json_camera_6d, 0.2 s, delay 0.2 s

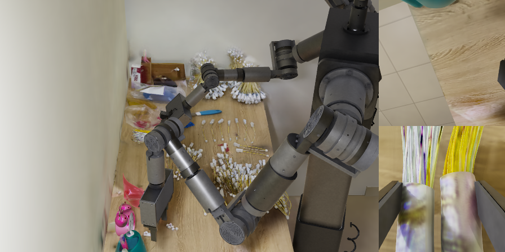R -121 23 2236, -69 64 34, -13 -57 81, 46. L -87 289 1629, 1 83 56, 29 -54 79, 80. Camera 1361, 0 -82 -58
{"right": {"position": [-0.121, 0.023, 2.236], "rotation": [-0.714, -0.515, -0.474, -0.131, -0.567, 0.813], "gripper": 0.046}, "left": {"position": [-0.087, 0.289, 1.629], "rotation": [-0.957, -0.153, 0.248, 0.291, -0.537, 0.792], "gripper": 0.080}}

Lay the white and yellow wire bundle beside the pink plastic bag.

{"right": {"position": [-0.109, 0.006, 2.208], "rotation": [-0.712, -0.518, -0.474, -0.129, -0.567, 0.813], "gripper": 0.034}, "left": {"position": [-0.087, 0.289, 1.629], "rotation": [-0.956, -0.154, 0.249, 0.293, -0.536, 0.792], "gripper": 0.080}}
